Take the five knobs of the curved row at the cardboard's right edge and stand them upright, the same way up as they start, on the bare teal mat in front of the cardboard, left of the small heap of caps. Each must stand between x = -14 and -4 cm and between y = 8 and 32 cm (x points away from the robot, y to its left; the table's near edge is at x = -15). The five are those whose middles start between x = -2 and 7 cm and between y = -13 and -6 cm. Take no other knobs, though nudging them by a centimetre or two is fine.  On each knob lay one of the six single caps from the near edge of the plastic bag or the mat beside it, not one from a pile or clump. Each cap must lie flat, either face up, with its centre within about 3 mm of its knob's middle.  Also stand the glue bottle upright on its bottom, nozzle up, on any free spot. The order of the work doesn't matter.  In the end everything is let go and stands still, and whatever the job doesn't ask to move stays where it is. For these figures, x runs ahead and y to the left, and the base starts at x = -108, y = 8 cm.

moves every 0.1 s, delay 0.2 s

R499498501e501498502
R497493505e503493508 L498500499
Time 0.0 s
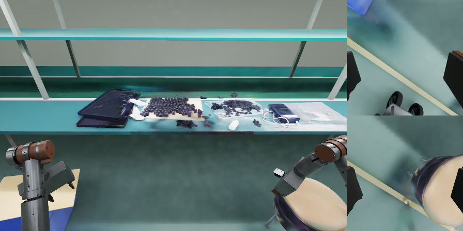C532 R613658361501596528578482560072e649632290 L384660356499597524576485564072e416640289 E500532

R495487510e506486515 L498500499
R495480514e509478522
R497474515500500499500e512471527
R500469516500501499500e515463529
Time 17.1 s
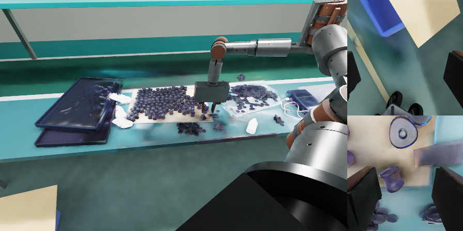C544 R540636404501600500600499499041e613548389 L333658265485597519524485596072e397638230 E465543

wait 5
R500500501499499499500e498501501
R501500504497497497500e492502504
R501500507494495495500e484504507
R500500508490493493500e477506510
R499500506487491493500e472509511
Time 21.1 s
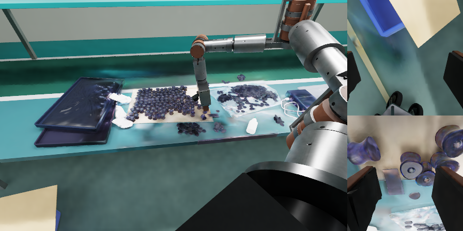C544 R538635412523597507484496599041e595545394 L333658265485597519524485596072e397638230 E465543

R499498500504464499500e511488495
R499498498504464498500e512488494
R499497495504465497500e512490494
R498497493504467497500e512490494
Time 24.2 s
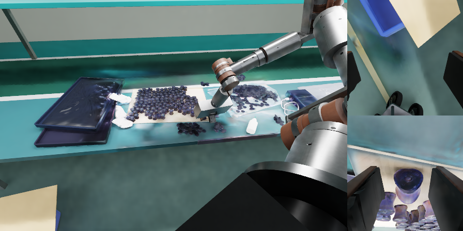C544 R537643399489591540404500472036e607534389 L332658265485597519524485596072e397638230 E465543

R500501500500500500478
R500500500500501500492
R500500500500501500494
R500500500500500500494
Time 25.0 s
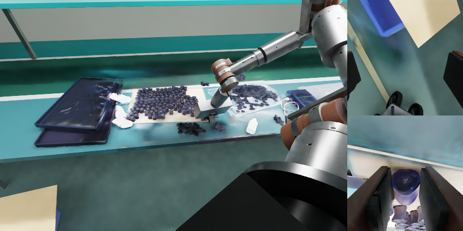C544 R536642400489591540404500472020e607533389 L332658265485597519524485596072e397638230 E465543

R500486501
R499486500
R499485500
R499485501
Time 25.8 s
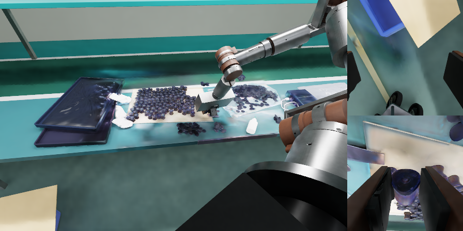C544 R536633400489591541404501472020e611529386 L332658265485597519524485596072e397638230 E465543

hold
R499499501e500500500
R496499502e497502502
R491498504500501500500e492503504
R486497505499502500500e488504506
R482497506498503500500e484507508
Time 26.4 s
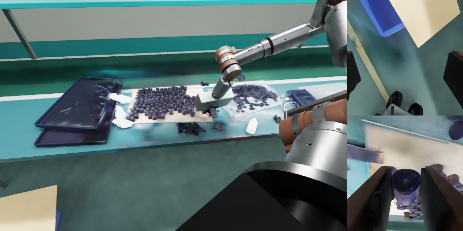C544 R535632401489591541404500473020e609530387 L333658265485597519524485596072e397638230 E465543

R478498505497504500500e481509510
R474498504496504500500e477512511
R470499501495504500500e476515511
R467500498493505500500e473519512
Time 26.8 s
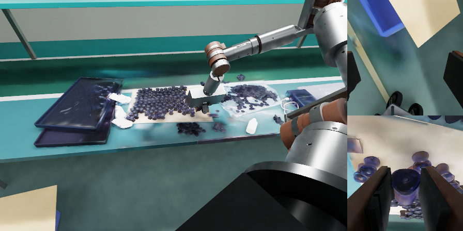C544 R526631403491592538402499479020e601533390 L333658265485597519524485596072e397638230 E465543

R466501495491505501500e473521511
R464503492489505501500e472525511
R464504488488505501500e471528510
R464506483485506501500e470533508
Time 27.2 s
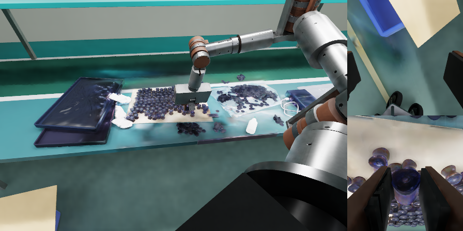C544 R511630402493596526401496487020e590542395 L333658265485597519524485596072e397638230 E465543

R466506480483507501500e472536506
R466507478481507501500e473539504
R469507475479507502500e475540502
R474508474477508501500e479543499
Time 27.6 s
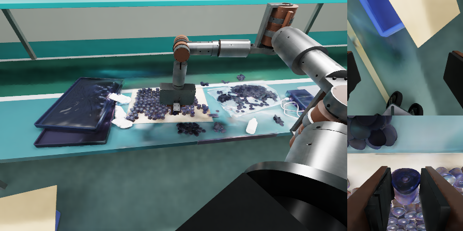C543 R496632394493600502400493498020e579557397 L333658265485597519524485596072e397638230 E465543

R477505475477507502500e480544496
R479505474475507502500e483545494
R483505476474507502500e485545491
R486503480475507503500e489543490
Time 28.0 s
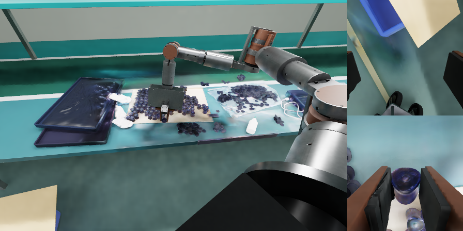C543 R485634383489594468401492512020e570575396 L333658265485597519524485596072e397638230 E465543

R490503482475507503500e492542488
R494503486476507504500e495539487
R497502489478507504500e497536486
R499502492480506503500e497533486
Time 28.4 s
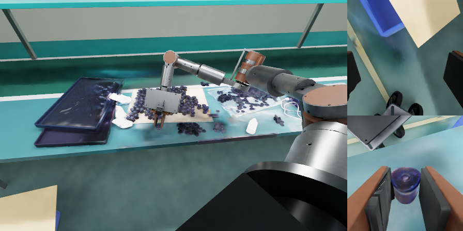C543 R481634375479576438403494525020e566592392 L333658265485597519524485596072e397638230 E465543

R501502495481506503500e498529486
R503502497482506504500e500526487
R504503498486505503500e502521489
R504503499489504502500e501516491
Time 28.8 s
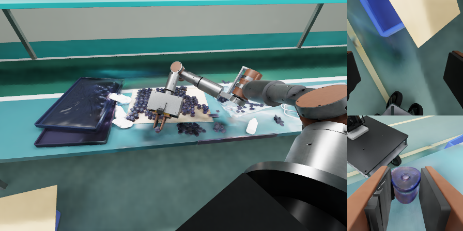C543 R481634373469554421406498535020e565604386 L333658265485597519524485596072e397638230 E465543

R503502500492503502500e500512493
R501501500496502501500e500506496
Re500502499
hold
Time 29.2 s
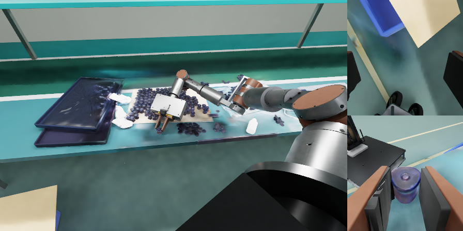C543 R483635373465543417408500539020e566610383 L333658265485597519524485596072e397638230 E465543

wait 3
R501506500
R501512500
R500514500
R500514499
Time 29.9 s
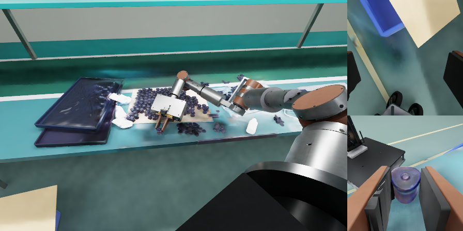C543 R483637373464542417408500540020e566611382 L333658265485597519524485596072e397638230 E465543

R500513499
R500509500
R500505500
R500502500500499500514
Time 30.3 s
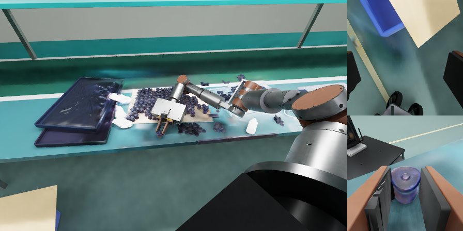C543 R483642373464542417408500540020e565612382 L333658265485597519524485596072e397638230 E465543

R500501500500500500511
hold
hold
hold
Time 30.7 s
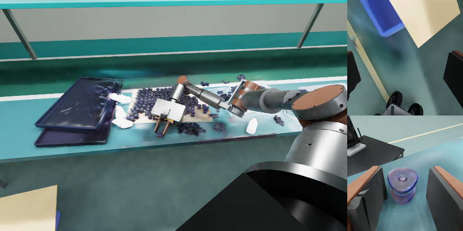C543 R482642373464542417408500540031e565612381 L333658265485597519524485596072e397638230 E465543

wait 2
R500494500
R500488500
R500486500
R500487500
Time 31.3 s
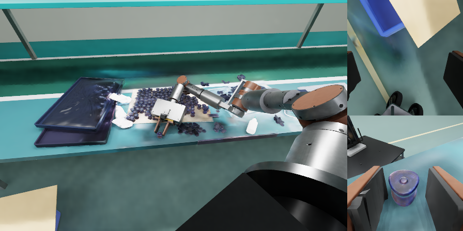C543 R482641372464542417408501540031e565612382 L333658265485597519524485596072e397638230 E465543

R500486500
R500486501
R500486501
R500486500
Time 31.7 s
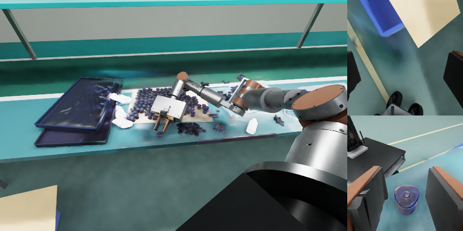C543 R483635372465542417408501540031e566610383 L333658265485597519524485596072e397638230 E465543

R500491500
R500497501
hold
hold
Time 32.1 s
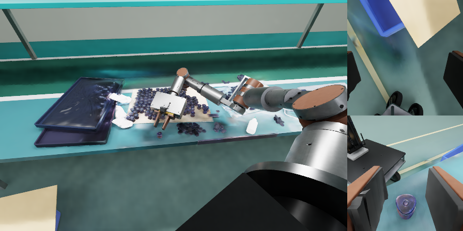C543 R482631372465542417408501539031e566609383 L333658265485597519524485596072e397638230 E465543

hold
Re499499500
R500500500500500498500e499498501
R500500500500501496500e499497502
R499499501501502495500e501495503
R500500502501502493500e501493504
R501500503502503491500e501491505
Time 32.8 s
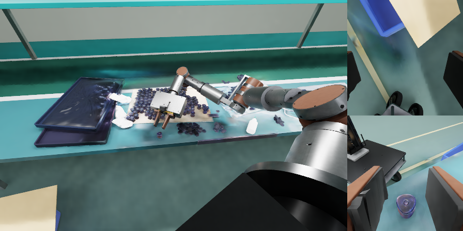C543 R482631373465544417409505541031e566608384 L333658265485597519524485596072e397638230 E465543

R501500503502504489500e502491505
R502500503502505488500e502489506
R502500504502505487500e503487507
R503500505503506486500e502485508
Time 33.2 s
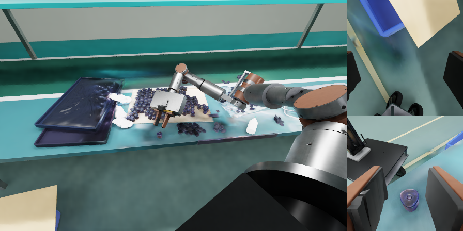C543 R483631374468551420413518547031e567604386 L333658265485597519524485596072e397638230 E465543

R503500506503508485500e504486507
R504501507503509484500e504484507
R504501508504510483500e504483508
R505500508504511483500e505482508
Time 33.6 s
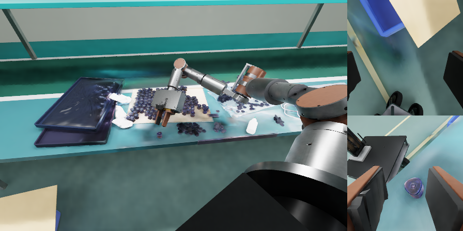C543 R484631376472561426425534557031e569598389 L333658265485597519524485596072e397638230 E465543

R507500509504512483500e507481508
R508501510504513483500e507481507
R509501511505515483500e508481507
R511501512506516483500e510479507
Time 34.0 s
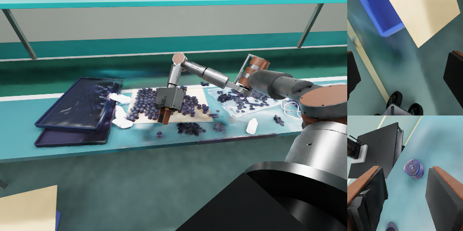C543 R486632380477572435449548571031e571591393 L333658265485597519524485596072e397638230 E465543

R512501513506517483500e510478506
R513501514506518483500e510478506
R514501515506519484500e510479505
R515501515505520485500e511480504
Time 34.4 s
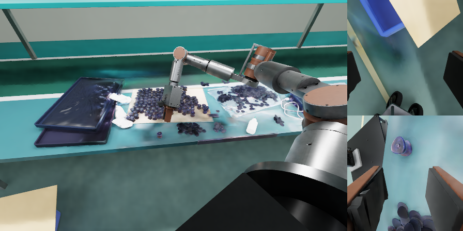C543 R491632385481583447483550585031e576582395 L333658265485597519524485596072e397638230 E465543

R516501515505521486500e512479503
R517500515506521486500e513479503
R518501515506521487500e513480502
R519501515506522488500e515480501
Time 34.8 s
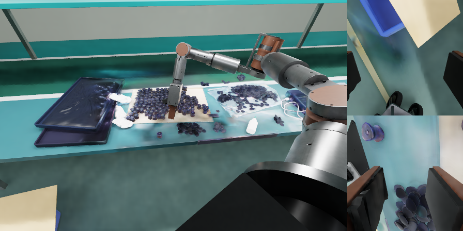C543 R498633391486590459522543588031e581573397 L333658265485597519524485596072e397638230 E465543

R521500515506523488500e516480500
R520500514506523490500e516482499
R520501513506523491500e516483499
R522501514505523491500e517483498
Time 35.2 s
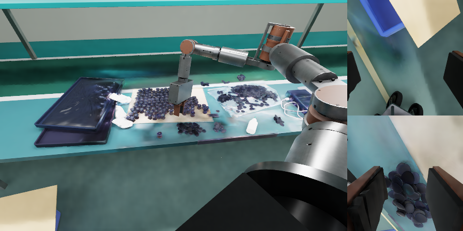C543 R506633398490595472557528577031e587565397 L333658265485597519524485596072e397638230 E465543

R522500513505523493500e516484497
R522500512505523493500e518485497
R523501511505522494500e516486496
R521502510505522495500e516487496
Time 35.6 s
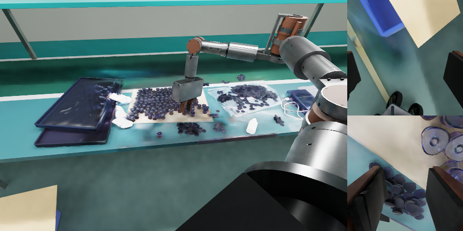C544 R515634403494598482584515553031e594558396 L333658265485597519524485596072e397638230 E465543

R522501509504521495500e515488496
R521501508504520496500e514489496
R519502507504519497500e514490495
R519502506503518497500e513491495
